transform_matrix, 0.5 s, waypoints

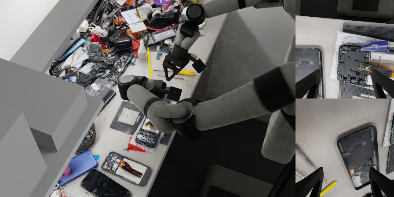R 417 -155 73, 11 33 -94, 14 93 35, 59. L 409 -3 77, -28 -22 -93, -12 97 -20, 65. Camera 124 777 1217, 23 -55 -80, -92 -39 0
right matrix: -0.984 0.139 0.109 0.417 0.168 0.928 0.332 -0.155 -0.055 0.345 -0.937 0.073; gripper: 0.059
left matrix: -0.953 -0.116 -0.279 0.409 -0.053 0.974 -0.221 -0.003 0.298 -0.196 -0.934 0.077; gripper: 0.065

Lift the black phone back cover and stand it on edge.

right matrix: -0.990 -0.144 0.002 0.487 -0.144 0.990 -0.001 -0.096 -0.002 -0.001 -1.000 0.067; gripper: 0.090
left matrix: -0.825 -0.474 -0.308 0.393 -0.050 0.604 -0.796 0.042 0.563 -0.641 -0.521 0.174; gripper: 0.090
